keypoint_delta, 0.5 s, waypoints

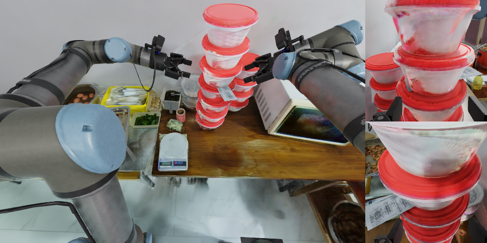R 252 383 535, -78 58 23, 29 1 96, 88. L 30 381 578, 97 23 -10, -11 0 -99, 88. Camera 767, -2 80 61, 100 2 0

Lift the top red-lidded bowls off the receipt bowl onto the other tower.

R499501505499498497495498498 L505503506498498495503497494
